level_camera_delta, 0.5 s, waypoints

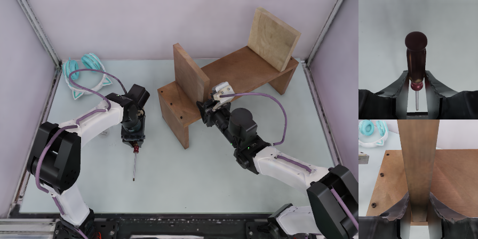R 56 721 528, -53 2 85, 85 -1 53, 19. L -175 886 470, 0 98 20, 100 0 -1, 22. Camera 949, -2 84 54, 100 2 0

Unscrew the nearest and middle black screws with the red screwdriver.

R500500500500500500481 L493534494492499501478
